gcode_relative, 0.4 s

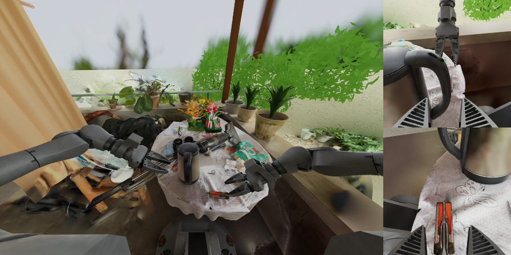R 211 -166 73, 6 71 -70, 99 -12 -3, 56. L 236 146 212, -5 -87 -49, -100 6 -1, 43. Base. Camera -115 26 625, 87 0 -50, 0 -100 0

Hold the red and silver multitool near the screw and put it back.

T1 G91 G1 X1.4 Y-1.7 Z0.1 A-0.6 B-1.8 C1.4 S58.4
T2 G91 G1 X-0.2 Y0.9 Z-1.9 A0.3 B0.2 C0.1 S44.3
